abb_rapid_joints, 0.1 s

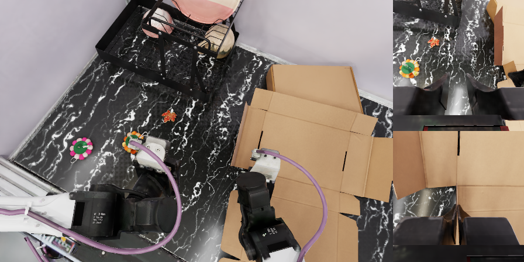R joints 41 90 45 -5 21 17, 310 -104 53, 70 13 -70, 25 -97 6, 1. L joints -63 73 47 -25 -58 -56, 248 105 156, 91 9 -41, 16 -98 14, 33. Camera 146 -20 750, 31 17 -94, 45 -89 -1
T_ROB_R: MoveAbsJ [40.6,89.7,45.3,-4.8,20.7,17.2], vmax, fine, tool0;
T_ROB_R: g_MoveTo 0.7;
T_ROB_L: MoveAbsJ [-63.5,73.3,46.8,-25.2,-58.4,-55.7], vmax, fine, tool0;
T_ROB_L: g_MoveTo 33.2;

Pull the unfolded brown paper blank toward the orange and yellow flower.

T_ROB_R: MoveAbsJ [40.7,89.7,45.2,-4.4,20.8,17.2], vmax, fine, tool0;
T_ROB_R: g_MoveTo 0.0;
T_ROB_L: MoveAbsJ [-63.5,73.3,46.8,-25.2,-58.5,-55.7], vmax, fine, tool0;
T_ROB_L: g_MoveTo 32.1;
